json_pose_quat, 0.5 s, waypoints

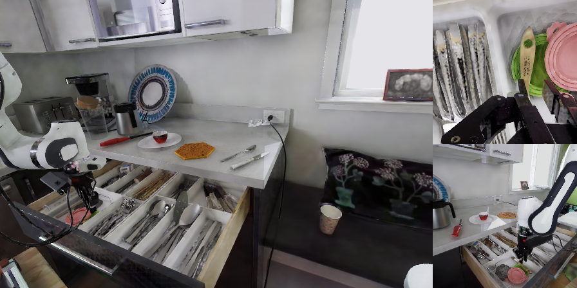R 320 200 -103, -4 0 -100, -1 100 0, 26. Camera 86 -599 412, 74 56 -39, 58 -81 -6
{"arm": {"position": [0.320, 0.200, -0.103], "rotation": [0.019, 0.006, -1.000, 0.001], "gripper": 0.026}}

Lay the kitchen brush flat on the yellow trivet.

{"arm": {"position": [0.321, 0.196, -0.143], "rotation": [0.020, 0.007, -1.000, 0.001]}}
